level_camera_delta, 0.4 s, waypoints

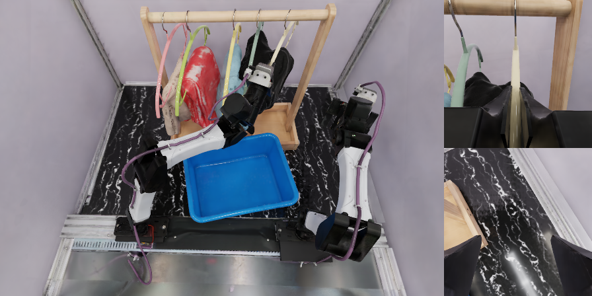R 416 700 504, 42 50 76, 87 0 -48, 88. L 140 508 583, 40 -47 79, 90 2 -44, 11. Camera 972, -1 87 50, 100 1 0

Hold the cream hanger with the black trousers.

R500500500 L496488495502499497489
